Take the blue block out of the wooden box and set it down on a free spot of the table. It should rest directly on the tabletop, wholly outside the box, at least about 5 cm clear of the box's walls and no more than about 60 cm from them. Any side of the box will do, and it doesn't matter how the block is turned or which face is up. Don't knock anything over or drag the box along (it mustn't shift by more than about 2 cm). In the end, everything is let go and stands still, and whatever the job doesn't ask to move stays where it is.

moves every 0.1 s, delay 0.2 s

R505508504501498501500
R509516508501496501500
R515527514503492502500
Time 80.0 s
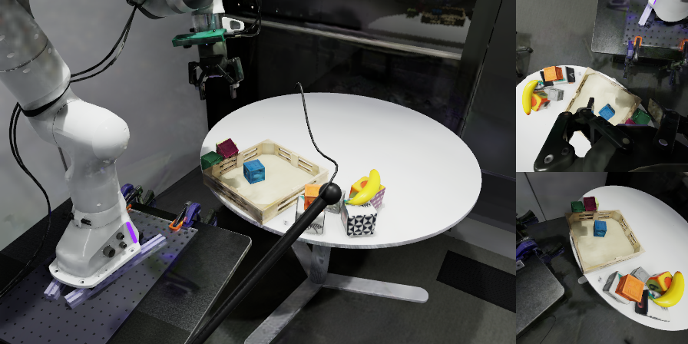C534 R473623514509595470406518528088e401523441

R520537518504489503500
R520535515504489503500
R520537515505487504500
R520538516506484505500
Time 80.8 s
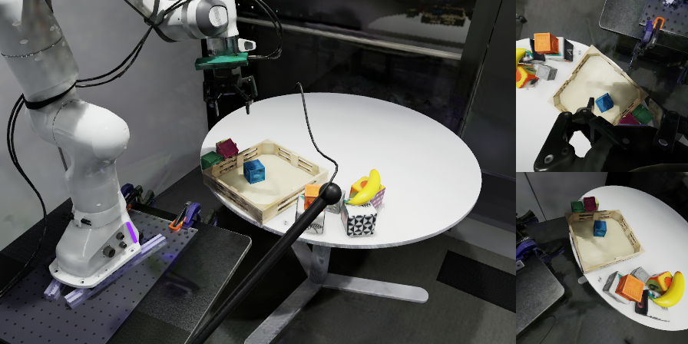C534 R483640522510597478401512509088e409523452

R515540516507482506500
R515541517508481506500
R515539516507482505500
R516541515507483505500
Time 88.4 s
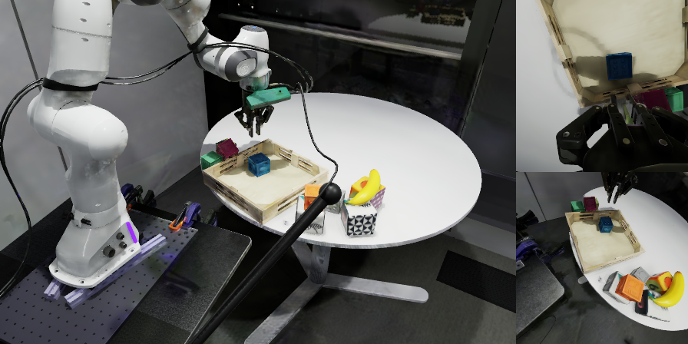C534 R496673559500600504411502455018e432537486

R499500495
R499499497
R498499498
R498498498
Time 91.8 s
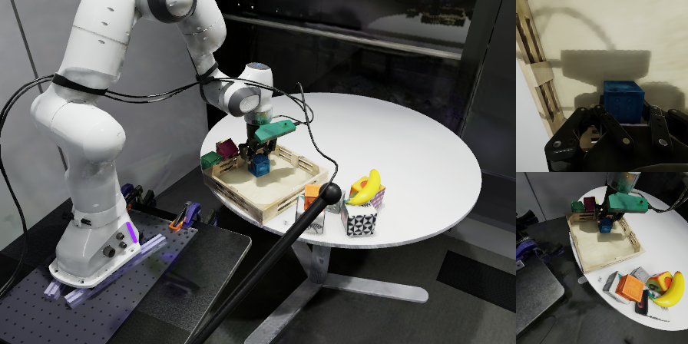C534 R499698548500600501418500443053e443547493

R502503500499499500460
R502503500499499500460
R502503500
R502503500
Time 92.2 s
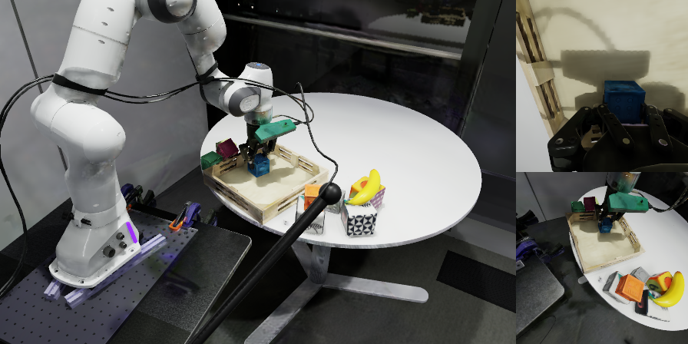C534 R499698548500600501418500443048e442547493

R502503500
R502503500
R502503500
R502503500
R502503500
R502503500
R502503500
R502503500
R502503500
R502503500
R502494500
R502485500
R502469501
R500454502
R497437507
R495427512
R493437522
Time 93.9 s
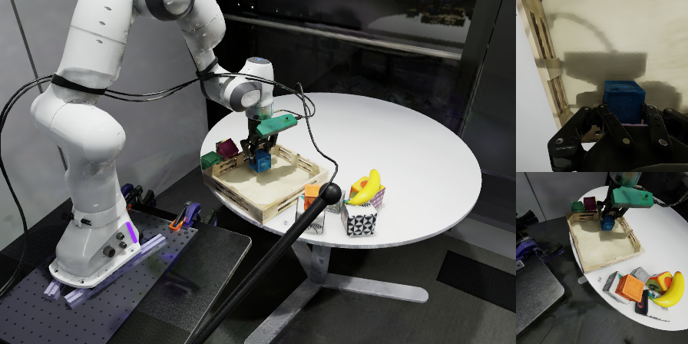C534 R501692550501600501419501442048e441545491

R490452531498502500490
R489469533497502500490
R490484537497502501490
R492493540497503501490
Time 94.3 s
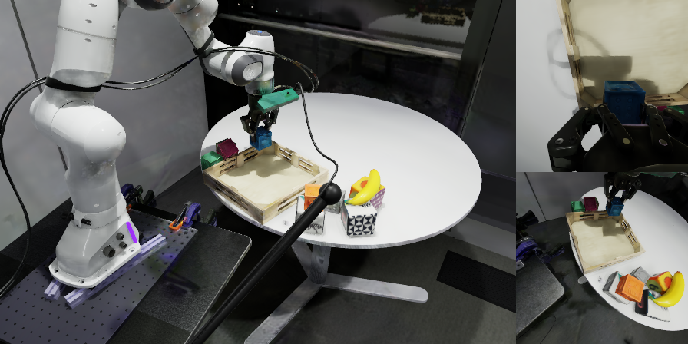C534 R501675558501600503420502440048e436539487

R496498543497503501490
R498502546496503501490
R498504548496503500490
R499504548496503500490
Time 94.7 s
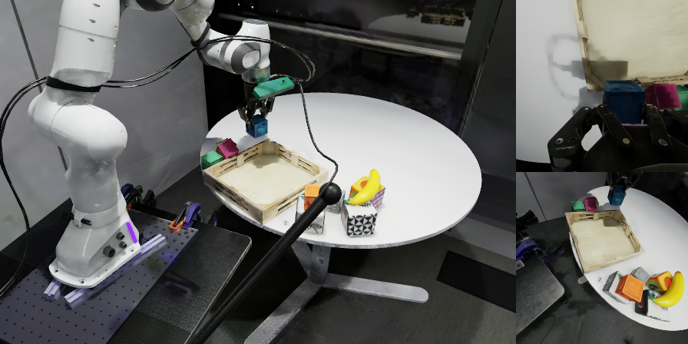C534 R498672570500600503420502440048e435541490

R499507548496502500490
R499510548496502500490
R500512547497502500490
R500518546497503500490
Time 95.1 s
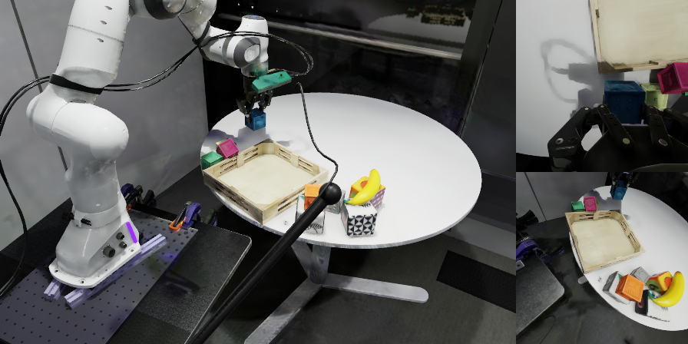C534 R496673584500600503420502440048e437548498

R500523544497503500490
R500526542496503500490
R500533537496502500490
R500535532496502499490
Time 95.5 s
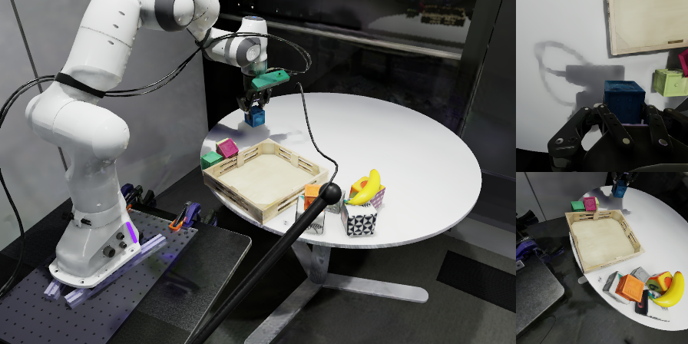C534 R496677597499600503420501441048e439557505

R500535527497502499490
R501526519497502499490
R501521513497502499490
R501517509497502499490
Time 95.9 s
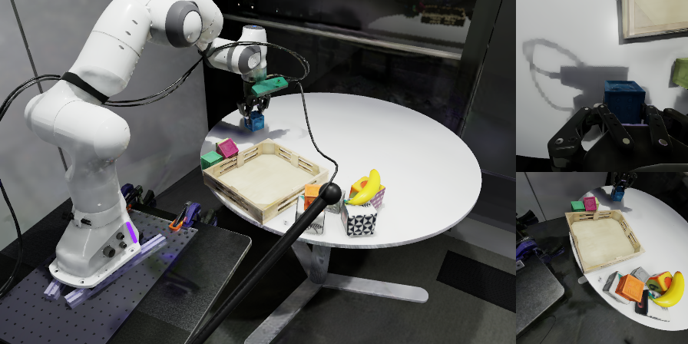C534 R495688606499600502420501441048e441568512

R500515506497502499490
R498513504497502499490
R498512503497502499490
R498508503497502499490
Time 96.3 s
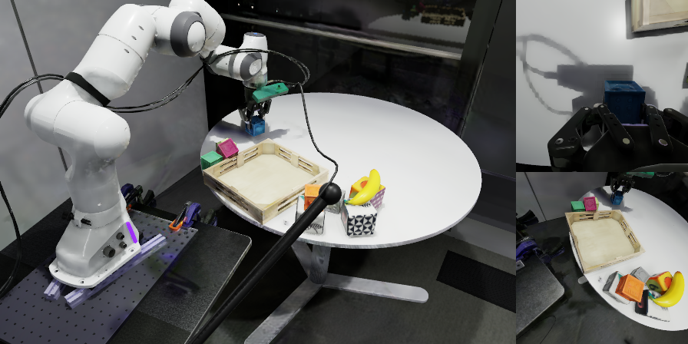C534 R496694608499600502420501441048e442574514

R498507502497502499490
R498507502497502499490
R498508501497502499490
R497508501498502499490
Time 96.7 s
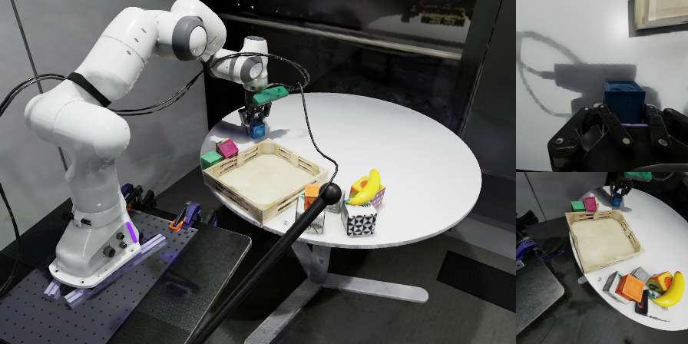C534 R496697608499600502420500441048e443577515

R497505501498502499490
R498502502498502498490
R498500502498502498490
R498500502498502498490
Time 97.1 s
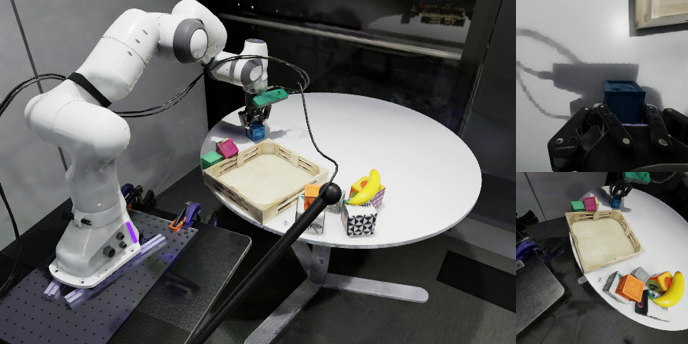C534 R496699608499600501420500441048e443578515

R498500502498502498490
R498500502498502498490
R498500501
hold
hold
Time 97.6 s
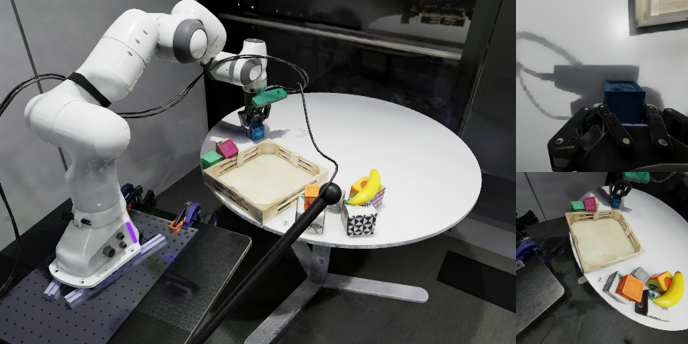C534 R495699609500600501419500442048e442578516

R501500498
R502500497
R502500498
R501500498
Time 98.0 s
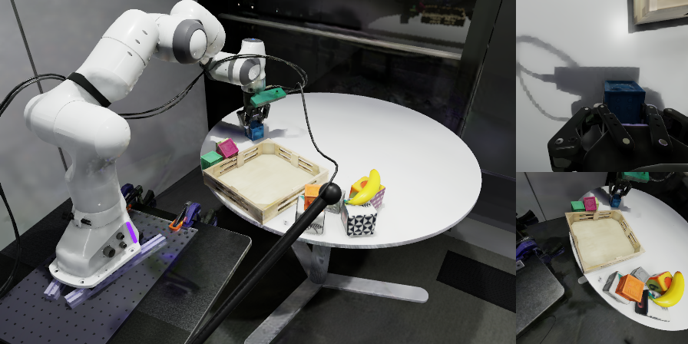C534 R495699609500600500418500442048e442579516

hold
hold
hold
R499500500500500501540
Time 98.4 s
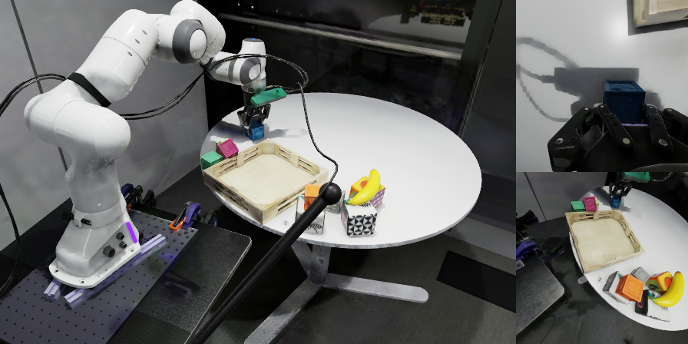C534 R495699609501600500418500442048e442579516

R499500500500500501540
R500500500500500501540
R500500500501500500532
R500500501501500500524
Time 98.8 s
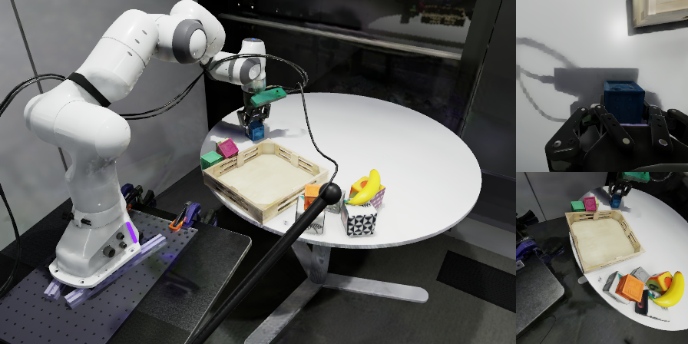C534 R495699609500600499418500442060e442579516

R500500501501500500515
R500500501501500500506
hold
hold
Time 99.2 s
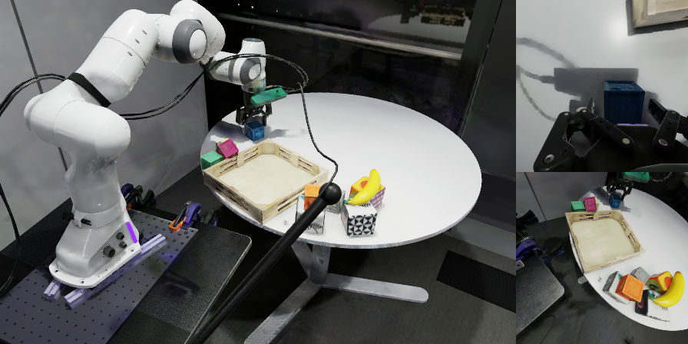C534 R495699609500600499418500442089e442579516

hold
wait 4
R499492499
R499483499
R498468498
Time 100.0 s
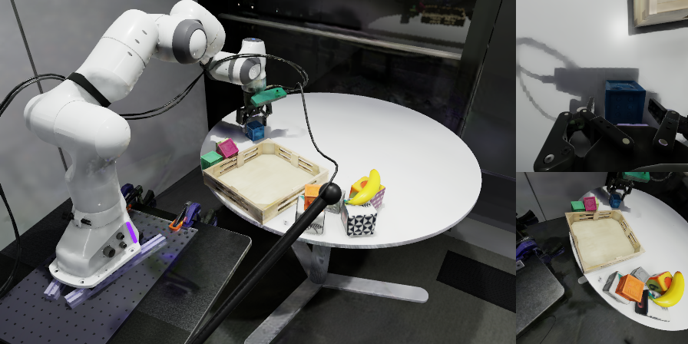C534 R496699609501600500418500442088e442579516

R497453496
R495445492
R491443486498500502500
R489451482497500503500
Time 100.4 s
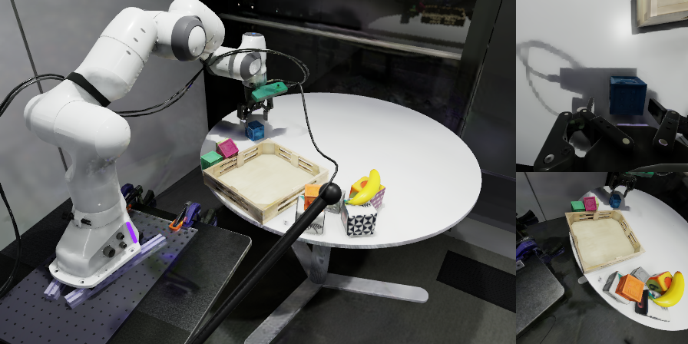C534 R497692611502600502418503442088e441576515

R487461480496500503500
R488476482497500503500
R488487485497500503500
R490494487497500502500
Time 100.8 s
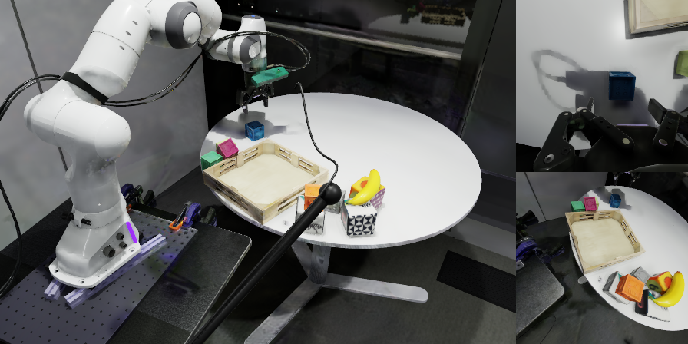C534 R497679610502600502418503443088e440568512

R490496489497500502500
R491496490497499502500
R492494491498500502500
R493494493
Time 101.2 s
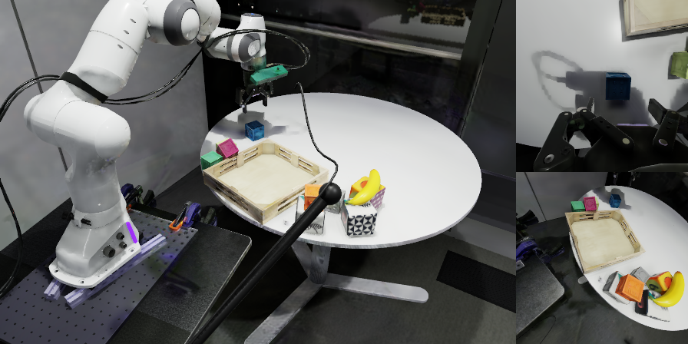C534 R496678609502600502418502443088e439566511

R495494495
R497496496
R499499498
hold
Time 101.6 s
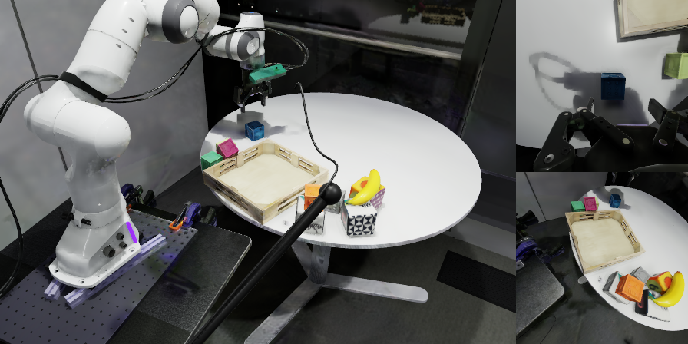C534 R494676607500600500418500442088e439564511

R501502500
R501502501
R501501502
R501501503
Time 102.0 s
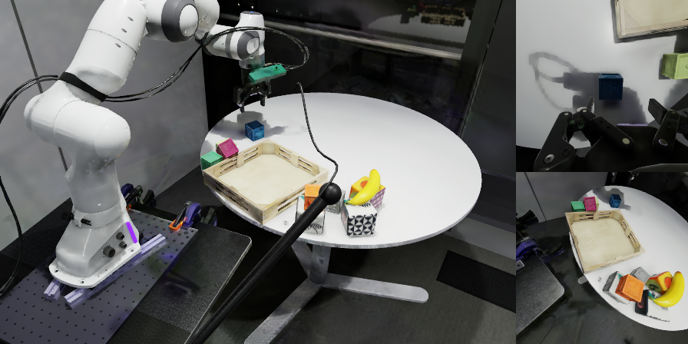C534 R494676606500600500418500443088e439563510

R501501502
R502501502
R502501502
R502501502
R502501502
R502501502
R502501502
R502501502
R502501502
R502501502
R502501502
R501501502
R501501502
R501502502
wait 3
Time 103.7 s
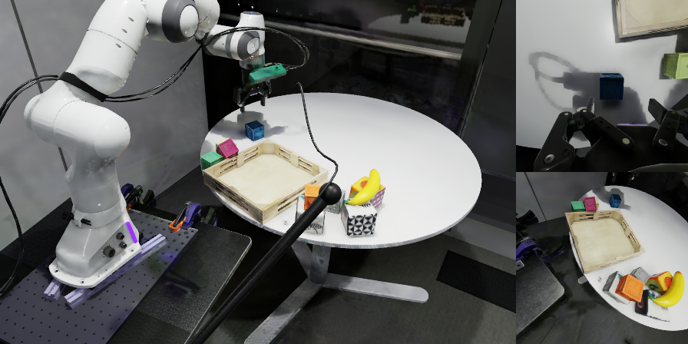C534 R494676606500600500418500443088e439564510

hold
hold
hold
hold
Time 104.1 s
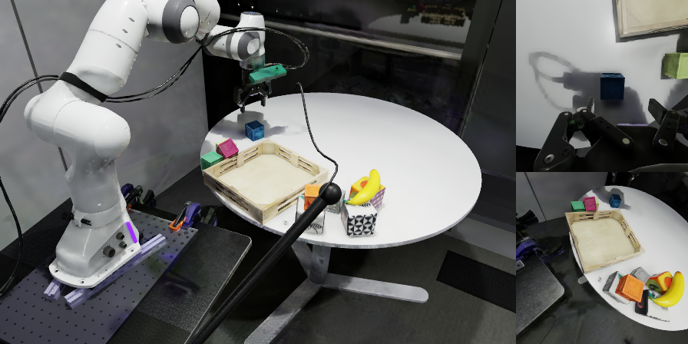C534 R494676607500600500418500443088e439564510

done
